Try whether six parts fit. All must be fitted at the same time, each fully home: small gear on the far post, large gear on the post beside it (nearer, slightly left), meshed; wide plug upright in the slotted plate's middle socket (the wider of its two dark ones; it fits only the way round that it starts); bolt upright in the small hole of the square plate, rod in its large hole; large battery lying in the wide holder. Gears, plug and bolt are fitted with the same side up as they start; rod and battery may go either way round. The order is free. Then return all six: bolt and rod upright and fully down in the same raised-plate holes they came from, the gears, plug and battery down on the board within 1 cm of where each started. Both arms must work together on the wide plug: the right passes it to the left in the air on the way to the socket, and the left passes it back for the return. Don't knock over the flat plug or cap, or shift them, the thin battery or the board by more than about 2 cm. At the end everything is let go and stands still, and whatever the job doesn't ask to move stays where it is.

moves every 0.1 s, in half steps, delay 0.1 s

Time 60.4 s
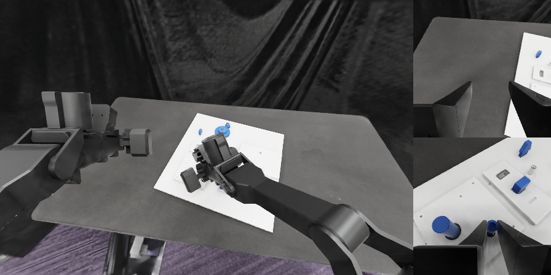C550 R494631326464569562586499551009 L442592326502566575600501497042

R503508495516500510492
R502508498507500505492
R500510500
R500504500
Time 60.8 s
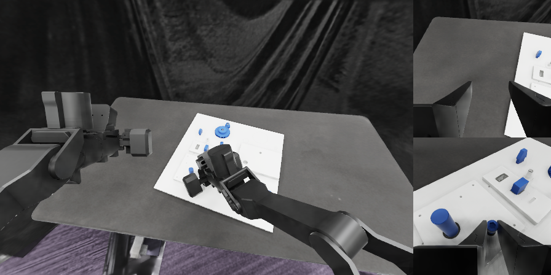C550 R494632326460561568586499551009 L442592326502566575600501497042

hold
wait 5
R500502500500500500518
R500500500500498500518
R502500500500500500517
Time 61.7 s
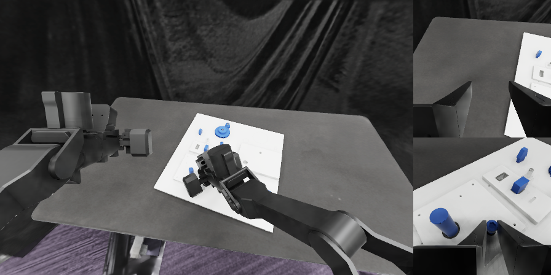C550 R494632326460562568586499551029 L442592326502566575600501497042

R502496502
R504488497
R503480495
R505470491
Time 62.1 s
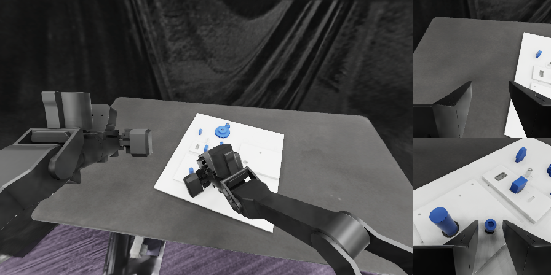C550 R495631326460561568586499551027 L442592326502566575600501497042

R506460487
R511470480
R515486478
R513498480
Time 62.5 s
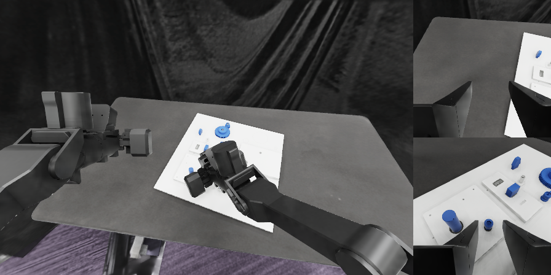C550 R497625322461562568586499551027 L442592326502566575600501497042

R510500484
R503498494
hold
hold
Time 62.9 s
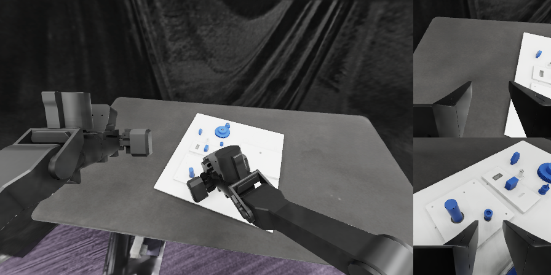C550 R498626320461562568586499551027 L442592326502566575600501497042

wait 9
R497502505
R495506509
R490516516498500498500
R487524522495500497500
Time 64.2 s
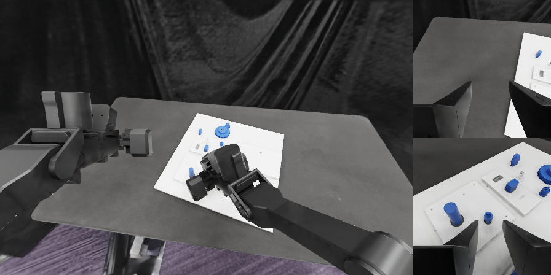C550 R497626322460561568586499551027 L442592326502566575600501497042

R485526522495500497500
R487526520495500497500
R492518513498500498494
R495512509498500500494
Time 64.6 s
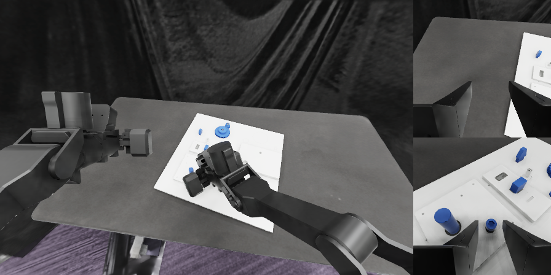C550 R494631326462564566586499551022 L442592326502566575600501497042

R497506505500500500479
R498502502500500500481
R502504500498500500491
R502502500498500500492
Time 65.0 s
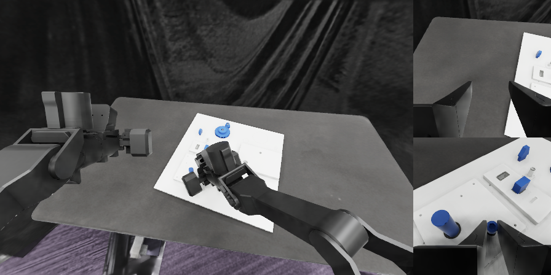C550 R494632326461564566586499551009 L442592326502566575600501497042

R500498502500500498492
R498494502500500498492
R500488502
R500482500
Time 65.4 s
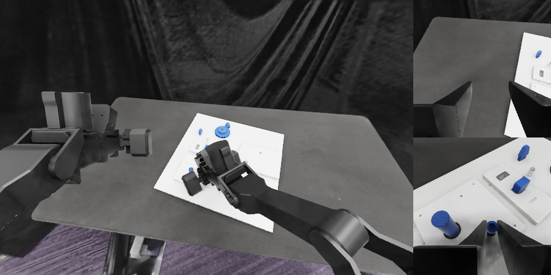C550 R494631326462565566586499551009 L442592326502566575600501497042

R500478500
R500476500
R502474500
R502472500
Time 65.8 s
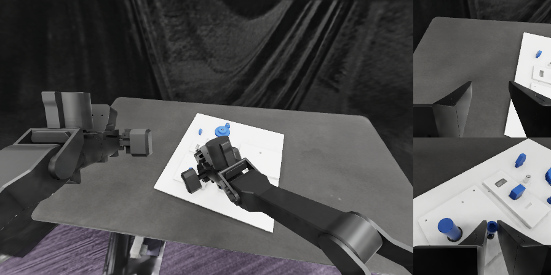C550 R494627326462565566586499551009 L442592326502566575600501497042

R523478507498504500492
R544484514496510499492
R582492527492518497492
R607496532489524495492
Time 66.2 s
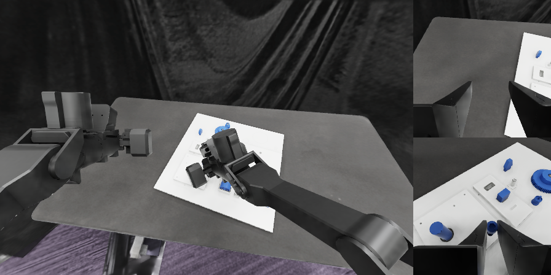C550 R500623328465566566588499547009 L442592326502566575600501497042

R624502537487526494492
R622504538487526494492
R622506538487528496492
R622510538488528498492
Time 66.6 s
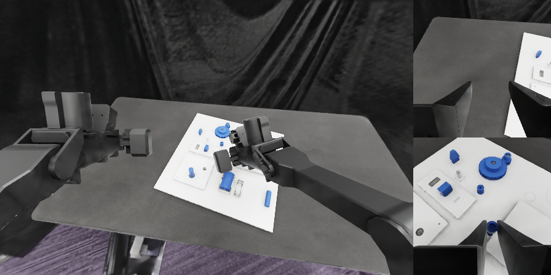C550 R523623336480573566595499530009 L442592326502566575600501497042

R603514530488522498492
R584516525490518497492
R551518515494512499492
R532518510496508501492
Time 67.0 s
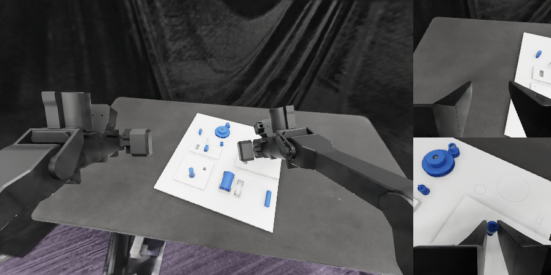C550 R543625342491578562599499515009 L442592326502566575600501497042

R511510505
R504504501
hold
hold
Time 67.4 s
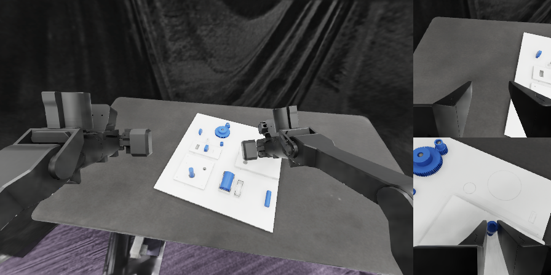C550 R545627343493578562599499513009 L442592326502566575600501497042

hold
R498504500502500500492
R498508502
R500510500
R500508500
R500506500
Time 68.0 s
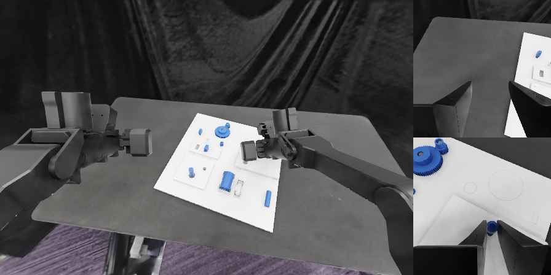C550 R545628343492578562599499513009 L442592326502566575600501497042

R500506502
R500506500504498501492
R500506500508500503492
R501506496519500503492
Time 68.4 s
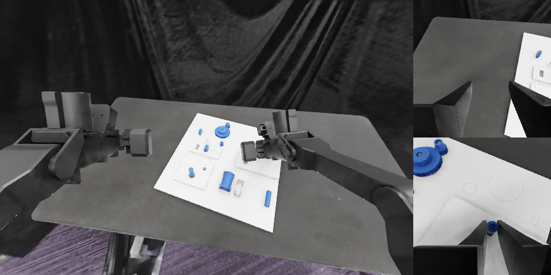C550 R545629344492576565599499513009 L442592326502566575600501497042

R501504494527500504492
R501508494525500503492
R501512494516500502492
R499512496508500501492
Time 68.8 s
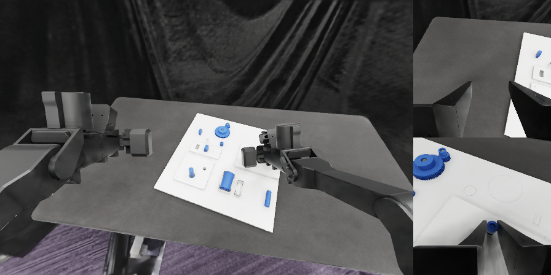C550 R545631343490564576599499513009 L442592326502566575600501497042

R500512500
R500508500
R500504498
R500504498
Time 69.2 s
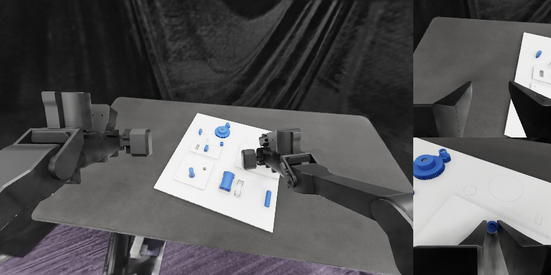C550 R545632343490563577599499513009 L442592326502566575600501497042

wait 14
R500500500500500500518
R502500500500500500518
R502498500500500500517
R502494502
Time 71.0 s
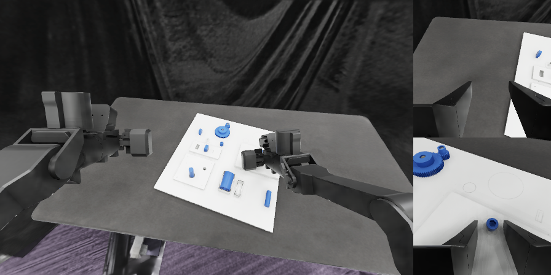C550 R545632342490564577599499513029 L442592326502566575600501497042

R502484500
R501478496
R501466492
R502458488
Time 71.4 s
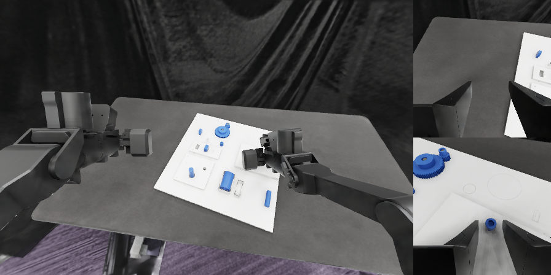C550 R546629341490564576599499513027 L442592326502566575600501497042

R489464481493502505522
R477474477483506510522
R457480466468510515511
R446480457460514518500
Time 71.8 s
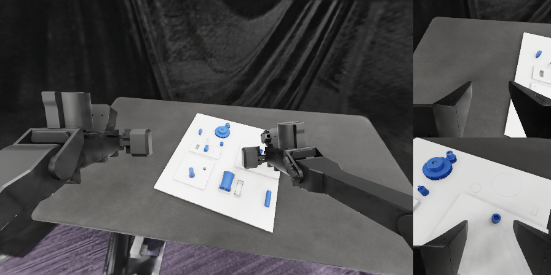C550 R541625336489572568599506509049 L442592326502566575600501497042

R437482450454520516500
R434482448452522515500
R432484447453524509500
R434488446452524505500
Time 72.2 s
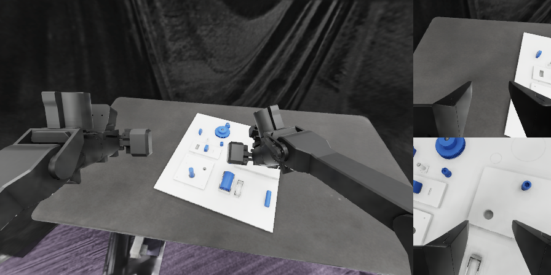C550 R530621327490588545599515493049 L442592326502566575600501497042

R437490450455524498500
R437492450457524494500
R446496459467520492500
R457500468473518492500
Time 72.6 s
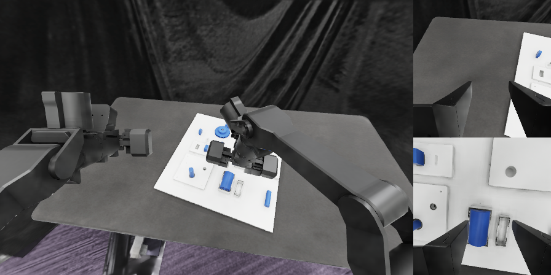C550 R516620315499599514596505471049 L442592326502566575600501497043

R473504481485512494500
R486508490492506497500
R494504499
hold
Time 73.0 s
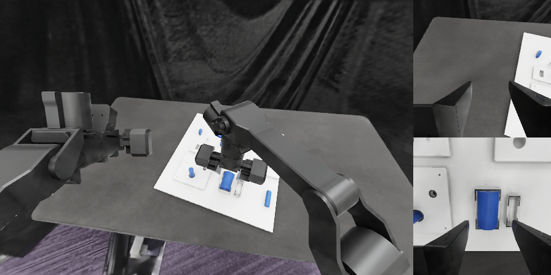C550 R512622312503600505594499466049 L442592326502566575600501497043

R498496502
R498494502
R498494502
hold
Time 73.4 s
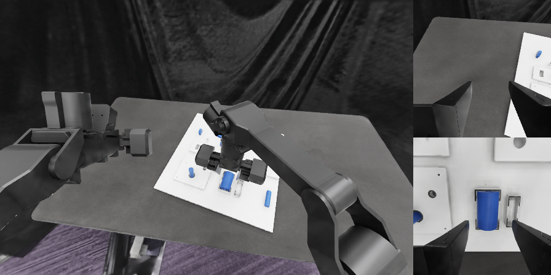C550 R512622313503600506594499466049 L442592326502566575600501497043

hold
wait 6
R500506502
R498512502
R498526502
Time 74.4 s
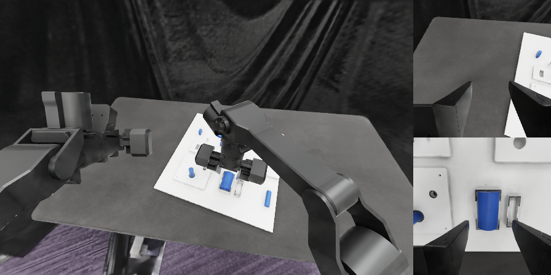C550 R512622313503600506594500466049 L442592326502566575600501497043

R499540504
R501542504
R498538502
R500526502500500498492
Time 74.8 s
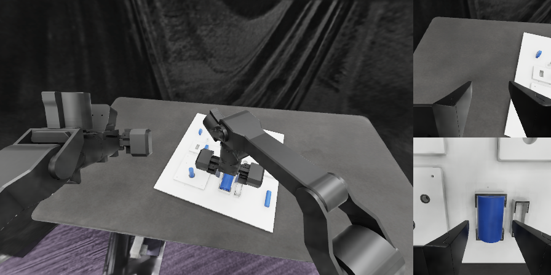C550 R512629313503600506594500466049 L442592326502566575600501497043

R500518502500500498492
R500508502500500500460
R500504500500500500461
R500500500500500500471
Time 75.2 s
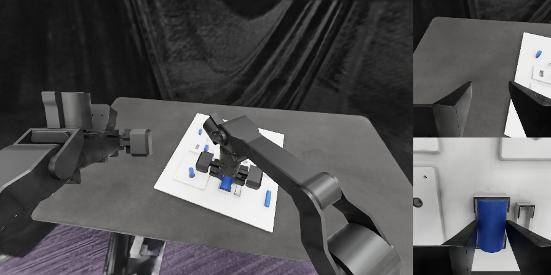C550 R512632314503600506594499466029 L442592326502566575600501497043

R500500500500500500473
R500496502500500500473
R500490502500500500473
R500480502
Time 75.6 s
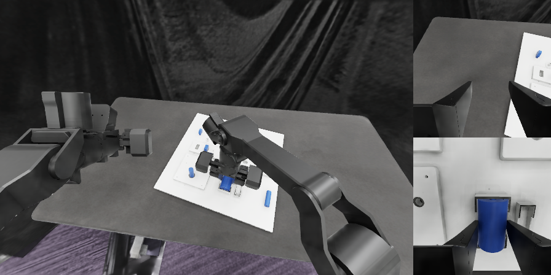C550 R512631314503600506594499466028 L442592326502566575600501497043

R498476500
R498470500
R500466500
R500460500
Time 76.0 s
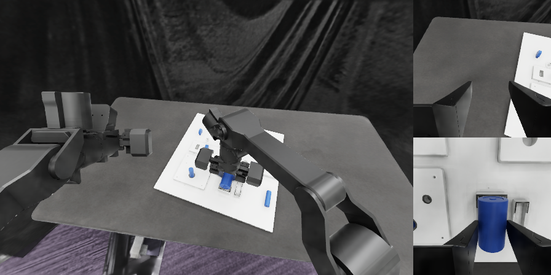C550 R512626314503600506594499466028 L442592326502566575600501497043

R502458500
R519476491
R536496483
R565518471500498500490
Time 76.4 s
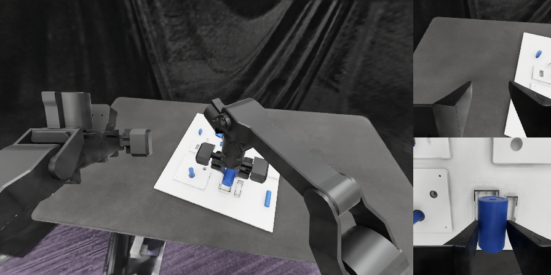C550 R515621312503600506594499466028 L442592326502566575600501497043

R584528462500496500490
R578538465
R563540471
R536532483
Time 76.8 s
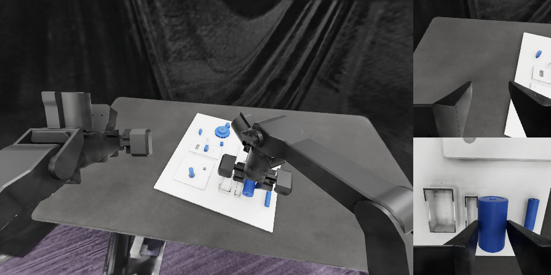C550 R529626306503600506595499467028 L442592326502566575600501497043

R519524491
R506516499
R500512500
R498508500
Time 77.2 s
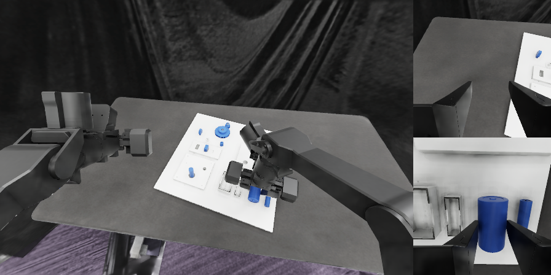C550 R532630304502600506595500467028 L442592326502566575600501497043

R500508500
R500508500
R500508500
R500504500
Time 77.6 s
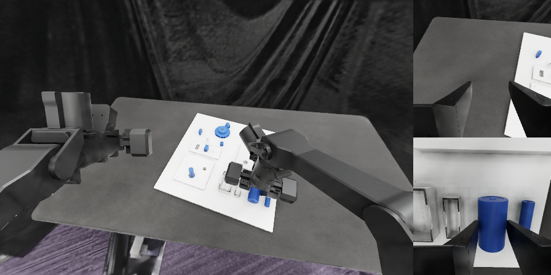C550 R532632304502600506595500467028 L442592326502566575600501497043

hold
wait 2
R502500502500500498520 L512510496500504500493
R502500500500500498520 L525520493500506500493
R500496500500500500519 L554540482500516500500
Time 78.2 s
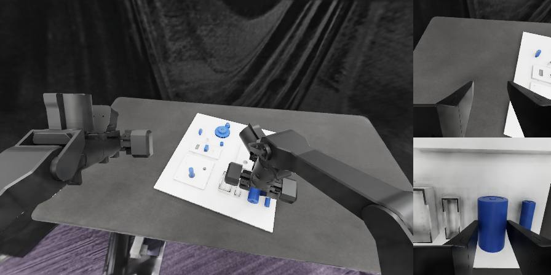C550 R532632304503600506595499467047 L444594326503566575600501495031

R502496500 L577556473500522500505
R502486500 L592570465500528500500
R502480500 L598574464500528500500
R502468500 L600574466500530500500
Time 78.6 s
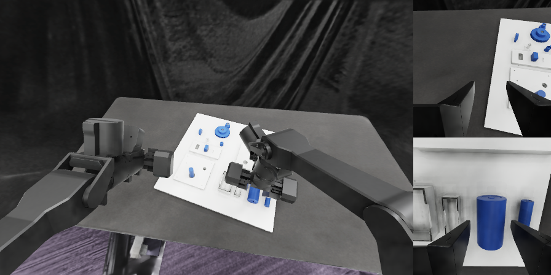C550 R533631304503600506595499467046 L458605320514566574598501480037

R502460500 L598572466502530500500
R517458506508498501500 L581566475500524500500
R534462512517498504500 L568558483500520500500
R563458520529496504500 L542540494500512500500
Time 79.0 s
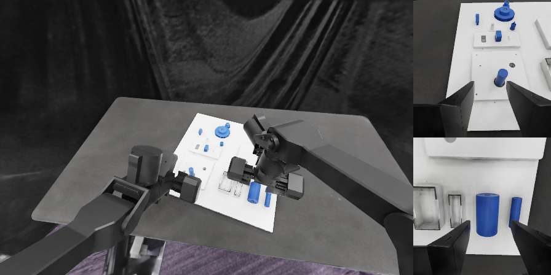C550 R536623305501599511595502468046 L478620314529566569592501460037

R580452527537494503500 L524526501500506500500
R591446532542492498500 L510512503
R591446532544492496500 L504504501
R593448530543494490500
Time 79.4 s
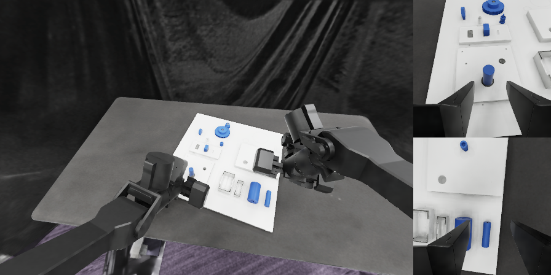C550 R550614310499594534596510474046 L481623314531566568591501458037

R595446531544496486500
R595446529544496482500
R593448530541496478500
R578454524535496479500
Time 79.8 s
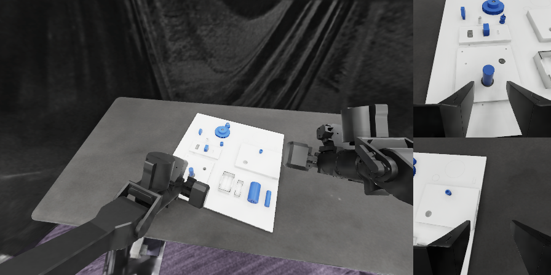C550 R572603317507577564598507481046 L481623314531566568591501458037

R565462519528498480500
R542476512518498485500
R527484508513500490500
R511492505505500495500
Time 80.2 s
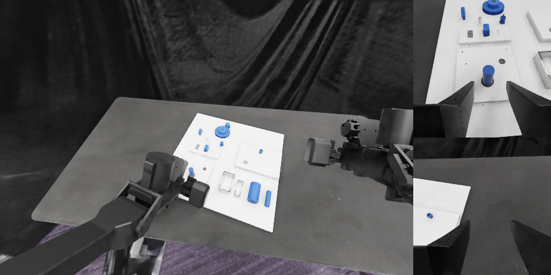C550 R581598320513565575599499484046 L481623314531566569591501458037

R504496501
hold
hold
hold
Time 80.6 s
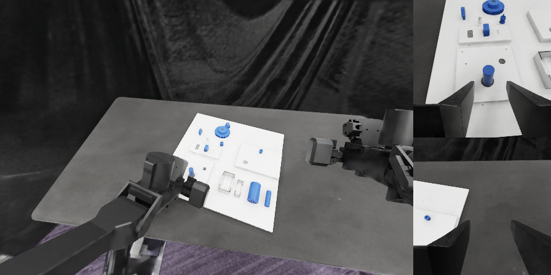C550 R582598321513565575599499483046 L481623314531566568591501458037

L501506504
L501508508
L504518516
L509526523
L509528525500500500493
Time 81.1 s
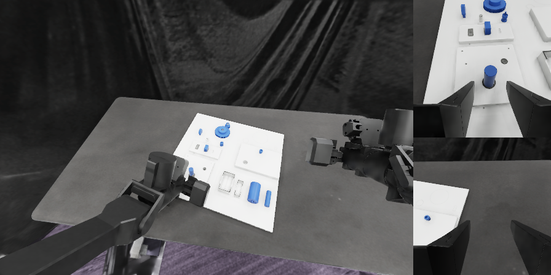C550 R582598321513565575599499483046 L482626317531566568591501458037

L509526521500502500493
L506518515502500500493
L506510511
L503504506500500502472
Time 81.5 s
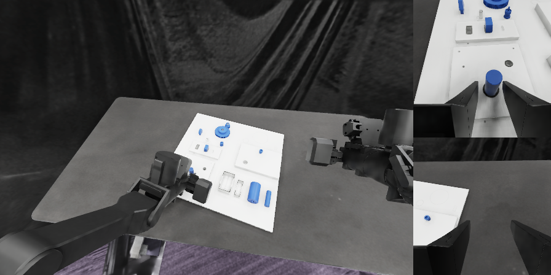C550 R582598321513565575599499483046 L483631320531566569591501458019

L500502502500500502481
L500500500500500500487
L500500498500500500487
L500496500500500500487
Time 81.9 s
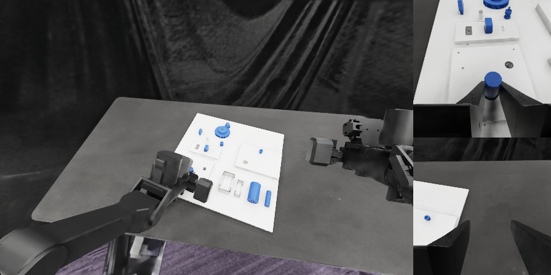C550 R582598321513565575599499483046 L483631321531566569591501458013

L500494502
L500486502
L500480502
L500476502
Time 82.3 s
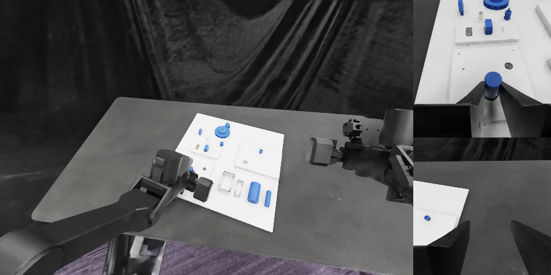C550 R582598321513565575599499483046 L483630321531566568591501458013

L502476500
L502472500
L500470500
L521476505498504500490
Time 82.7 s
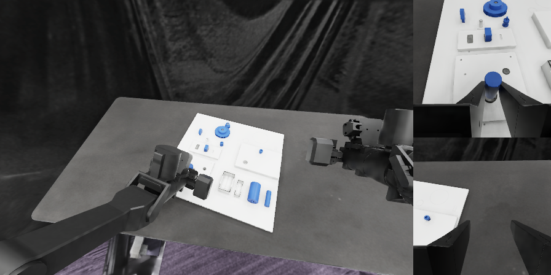C550 R582598321513565575599499483046 L483625321531566568591501458013

L542480512496508501490
L575488518492516503490
L596492523491520505490
L613496529491520507490
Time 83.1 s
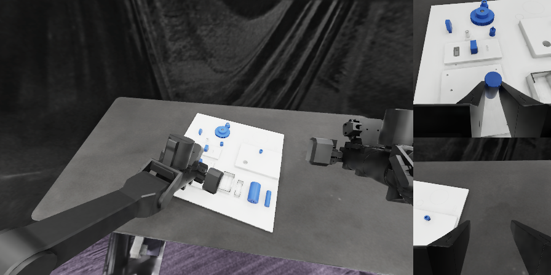C550 R582598321513565575599499483046 L494622324534569563587501452013

L615500531489518508490
L615502529489518508490
L611504527489516508490
L592508524491514505490
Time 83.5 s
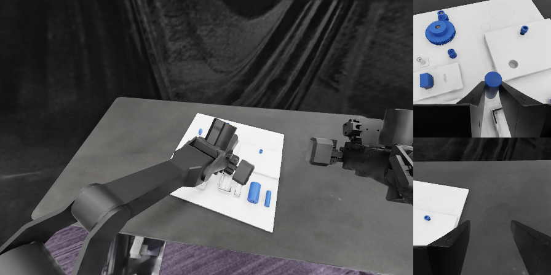C550 R582598321513565575599499483046 L519623331538577552579501439013

L575510520493510505490
L546514514496506503490
L527514506
L510510503
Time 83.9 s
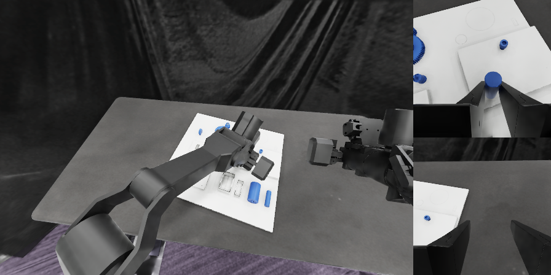C550 R582598321513565575599499483046 L530626333539579547576501435013

L504502501
hold
hold
hold
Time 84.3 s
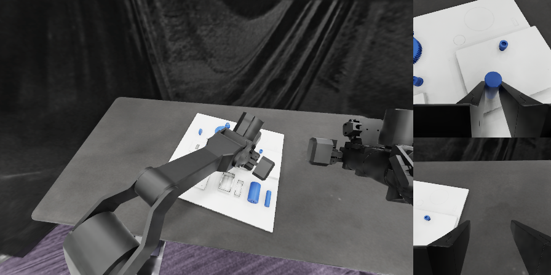C550 R582598321513565575599499483046 L530626334539579547576501435013

hold
L500502500
L502506498500500502490
L500510498
L500510500
L500508500
L502508502
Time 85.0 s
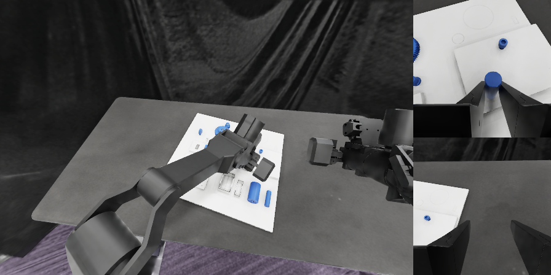C550 R582598321513565575599499483046 L531627333539579547576501435013

L502504502504500497490
L500504500507500495490
L498504498516500488490
L495504497522500483490
